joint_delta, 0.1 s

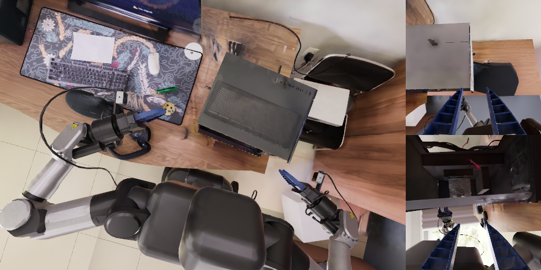R joints 38 -65 -7 -91 15 -79 53, 197 -304 209, 49 86 -13, -8 -10 -99, 44. L joints 60 76 42 -131 8 -46 -63, 290 219 393, 56 -83 0, 0 0 100, 39. Camera 215 54 1076, 6 1 -100, 26 -96 0

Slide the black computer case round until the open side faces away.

R505502497505498495498501 L500500500500500500500501
